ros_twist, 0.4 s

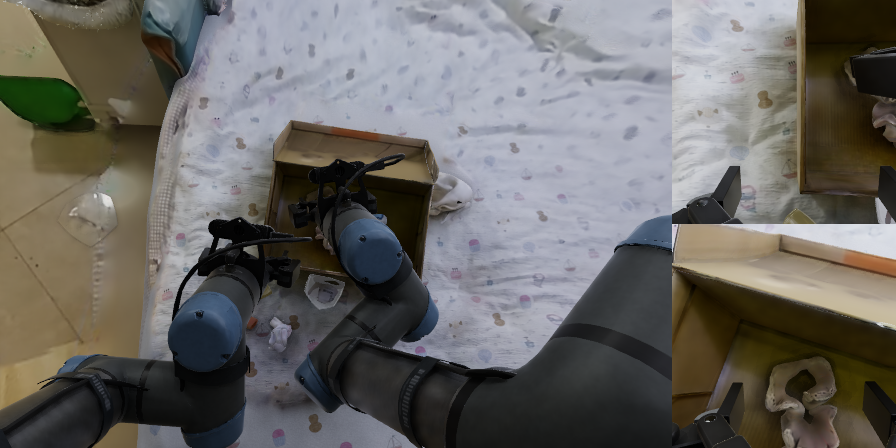R 598 53 113, 67 25 -69, 29 -96 -7, 79. L 472 154 143, 67 -2 -74, -8 -100 -5, 88. Camera 118 9 921, 47 2 -88, 5 -100 0

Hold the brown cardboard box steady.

right_twist: {linear: {x: -0.059, y: -0.110, z: 0.166}, angular: {x: 0.33, y: 0.30, z: -0.08}}
right_gripper: {position: 0.072}
left_twist: {linear: {x: 0.000, y: 0.000, z: 0.000}, angular: {x: 0.00, y: 0.00, z: 0.00}}
left_gripper: {position: 0.088}
